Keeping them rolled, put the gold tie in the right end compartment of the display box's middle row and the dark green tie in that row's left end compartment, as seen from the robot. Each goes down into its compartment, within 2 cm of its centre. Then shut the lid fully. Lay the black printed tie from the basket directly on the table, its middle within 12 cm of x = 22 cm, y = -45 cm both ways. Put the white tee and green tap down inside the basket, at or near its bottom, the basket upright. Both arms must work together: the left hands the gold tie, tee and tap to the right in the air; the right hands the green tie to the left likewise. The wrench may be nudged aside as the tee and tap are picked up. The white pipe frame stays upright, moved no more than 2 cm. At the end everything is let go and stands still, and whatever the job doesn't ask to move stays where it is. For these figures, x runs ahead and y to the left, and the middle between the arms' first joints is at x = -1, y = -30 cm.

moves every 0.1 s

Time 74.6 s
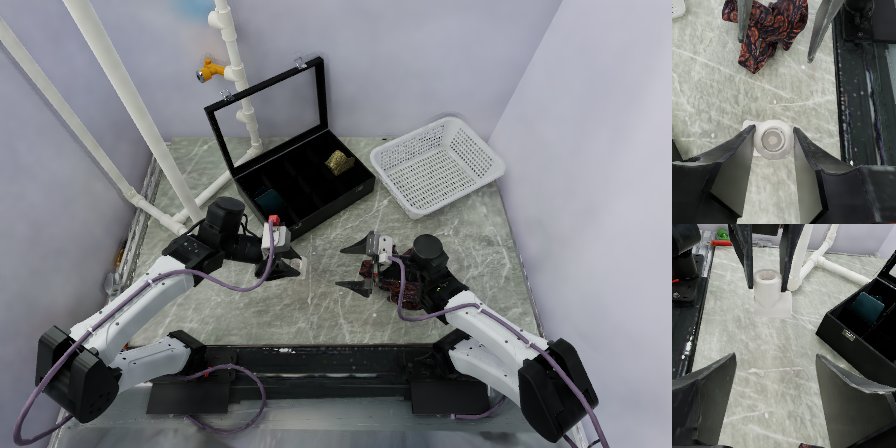C559 R506688334401507513511483598072 L486687335593538501502499400034

L517482498502506488490
L517483497502506488490
L517483497502506488490
L514483496503506489490
L512484496503506490490
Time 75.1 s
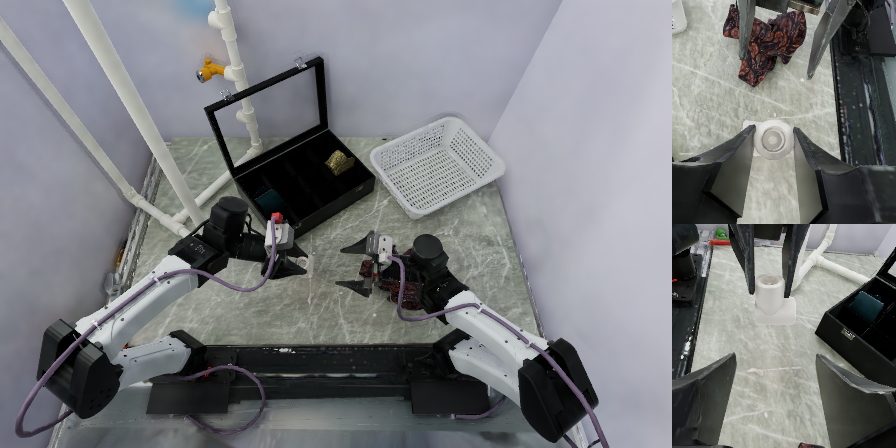C559 R506688334401507513512483598072 L489685335594533500501498400034

L509484496503506491490
L507486495503505493490
L506488494502505493490
L506488494503505493490
L505488495503505494490
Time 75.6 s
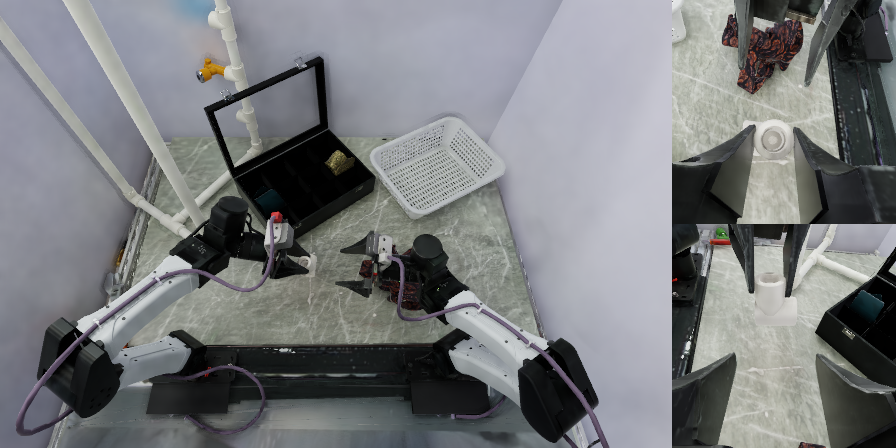C559 R506688334401507513512484598072 L490684335596529498499498400034

L504489497503504495490
L503491499503502497490
L501493500
L500496501
L499498501
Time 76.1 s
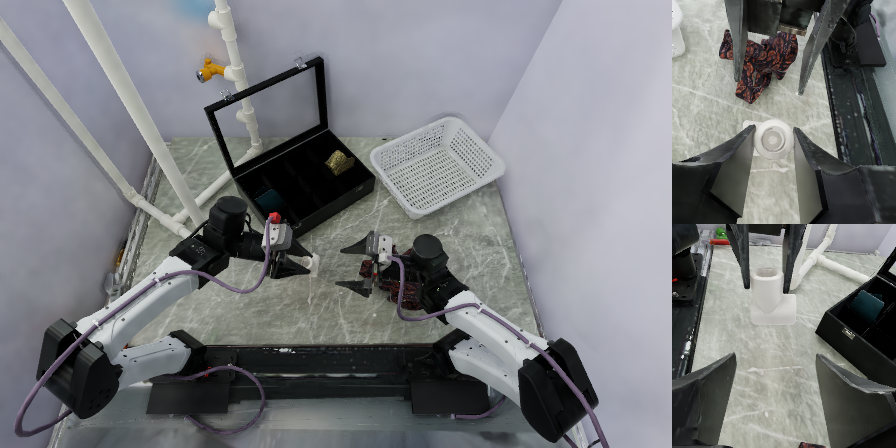C559 R506688334401507513512484598072 L491682334596526496495501400034

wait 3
R496498500500499502500 L500496501500500498490
R492496501500499504500 L500491501500500495490
R485493501501498508500 L501487500500500493490
R480489501503498511500 L501485499500501491490
R478487502504499511500 L500491499499500493490
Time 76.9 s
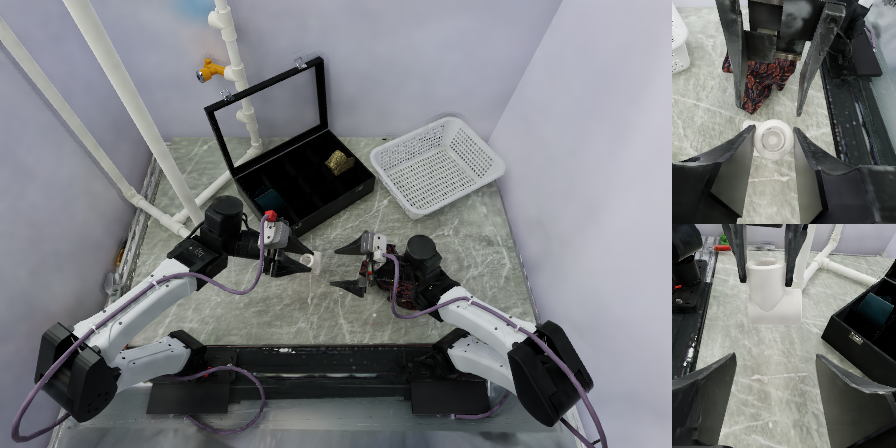C559 R501690334401505511510488599072 L492677333598520495495502400034

R478483503505500511500 L499498500498500496490
R485481504505501509500 L499502501
R486482504505502508500 L498504501
R487483505505502506500 L498505502
R485484504505501505500 L497506502
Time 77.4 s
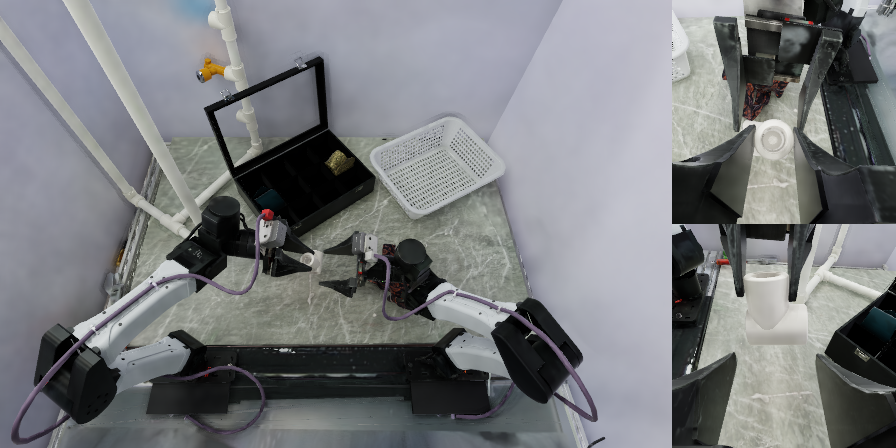C559 R496690334401500510510488599072 L492676333598517494494502400034

R486484505505501505500 L498505502
R489481506505502505500 L499504501
R489479506506502506500 L500502500
R489479506505501505500
R487480506505501505500
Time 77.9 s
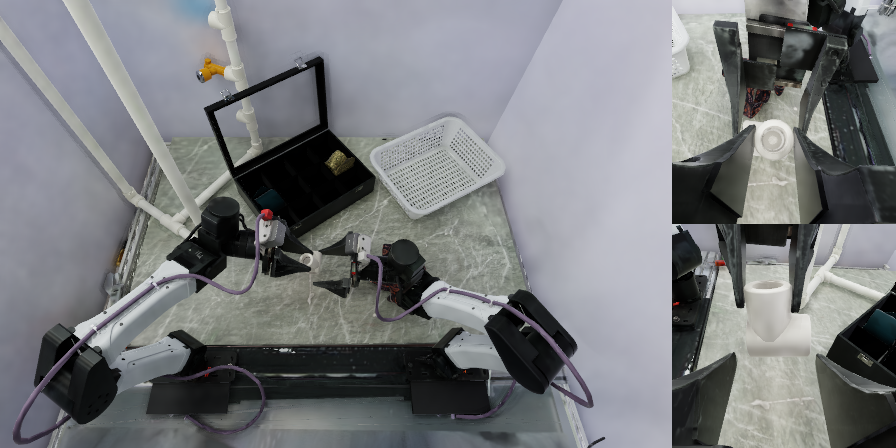C559 R493690335401500511511488599072 L492677333598517495495501400034

R488481506505501505500
R491482505505501505500
R494482504505501505500
R495481504505501505500
R495481504505500505500
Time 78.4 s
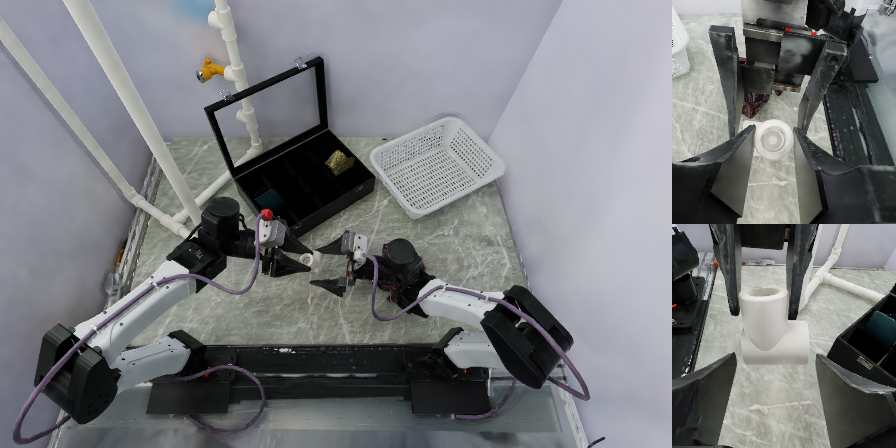C559 R491690335401500511511488599072 L492677333598517495495501400034

R495481503505500505500
R496483503504500504500
R498490501503500502500
R500496500
R500499500500500500460
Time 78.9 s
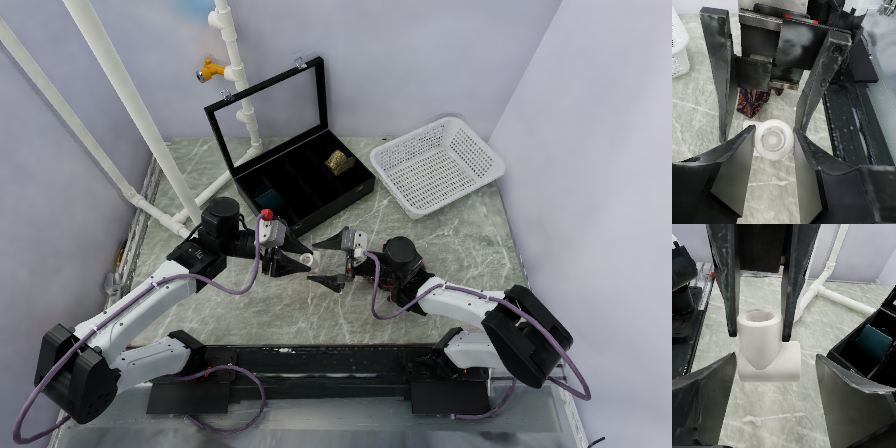C559 R490686336401496511512485598067 L492677333598517495495501400034

R501500500500500500460
R501500500500500500460
R501499501501501500460
R501499501501501500460
R501499501501501500460
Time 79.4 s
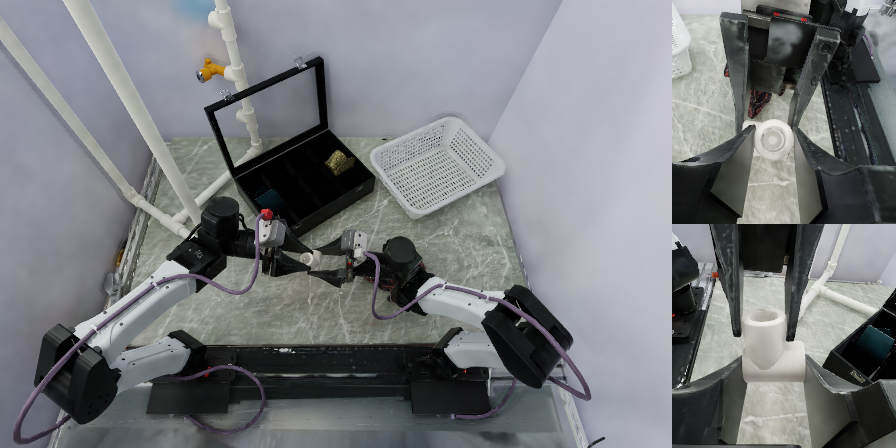C559 R490686336401496511511485598047 L492677334598517496495501400034

hold
hold
hold
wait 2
L499502500500500501515
L500502500500500501515
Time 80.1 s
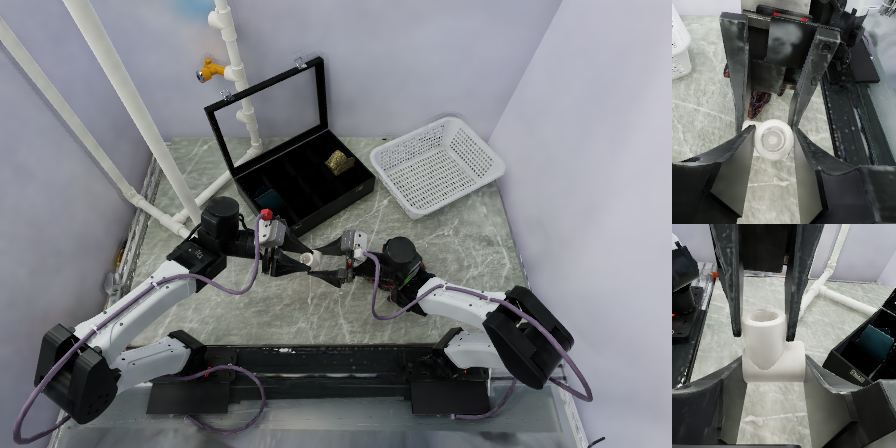C559 R490686336401496511512485598047 L492677334598517495495501400040

L500502500500500501514
hold
R500502498
R499502498
R499502498
R499502498 L492498502
R500502499 L485497503
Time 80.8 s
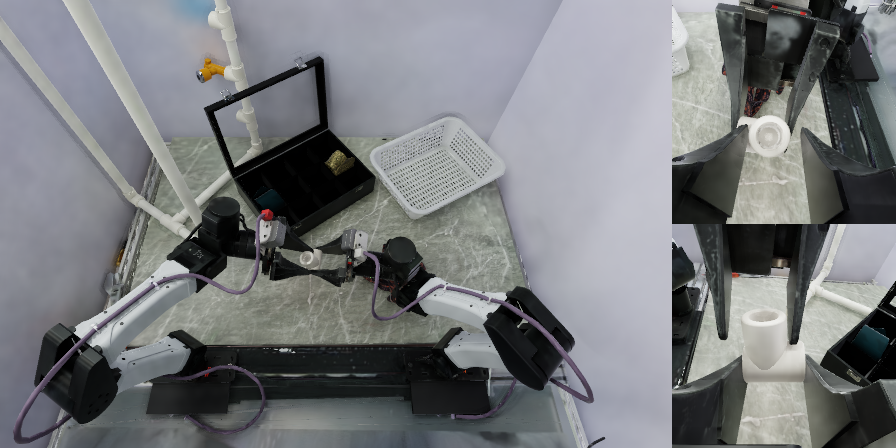C559 R490685336401495512513484598047 L491678334598518495495500400048

R507502499 L474498501500498503500
R515503498 L467498500500498505500
R524502501498500498490 L464500494501498510500
R531502503497502496490 L464504491502498513500
R532502510494504493490 L465513486500498518500
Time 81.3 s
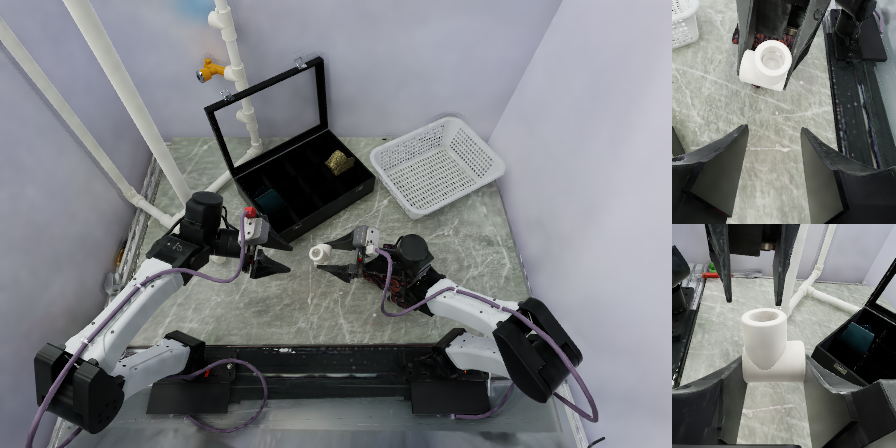C559 R497682339401494515516482597047 L479680335596528501501499400048

R531507515491505489490 L464521484499497522500
R529512522487507486490 L461525486499494526500
R527509527486508485490 L459527488500492529500
R526505528487508485490 L456527490500491529500
R527505527486509485490 L455524491500491528500
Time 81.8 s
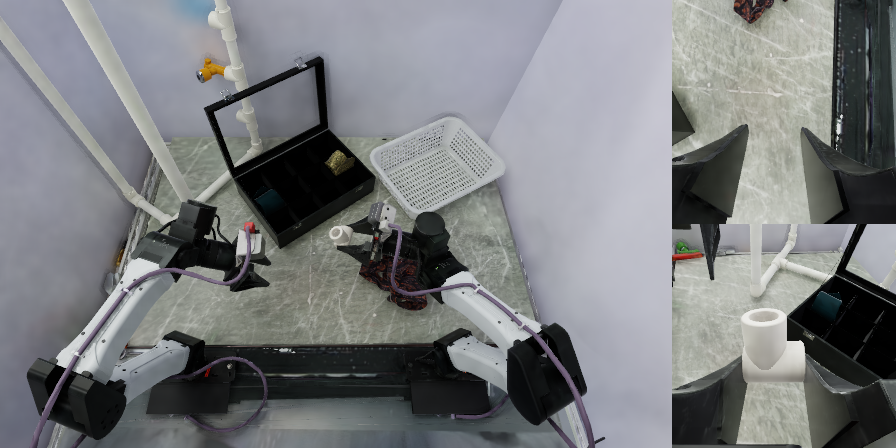C559 R508680350404507528527487595047 L467689330584554505507498400048

R528507526486509485490 L453521494499490526500
R529509525485509485490 L453518495498490525500
R529512526484509485490 L452515495498489523500
R529513525484509485490 L452513495497489523500
R529511526484510486490 L451512495497489522500
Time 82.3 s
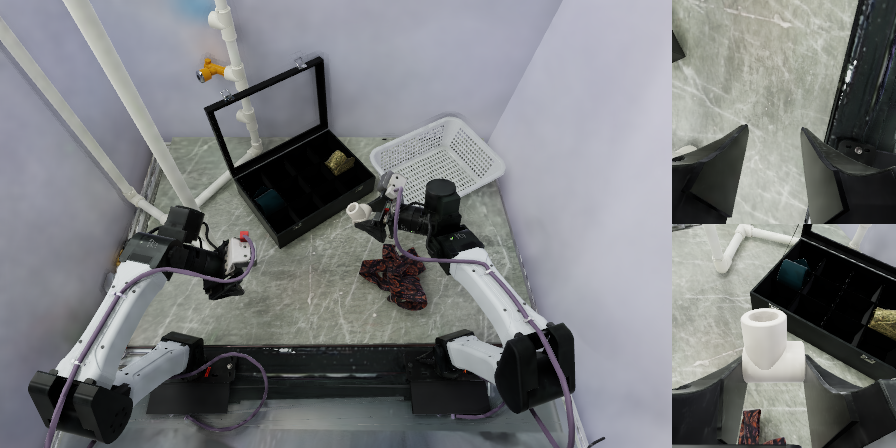C559 R519678363411525539539492592047 L451696328565575511521496402048

R531510526485511486490 L451511494497489522500
R532510526486511486490 L451511494496489522500
R532510525486511486490 L451511494496490522500
R533512523487510488490 L452511493496490522500
R535513521487510490490 L451511493496490522500
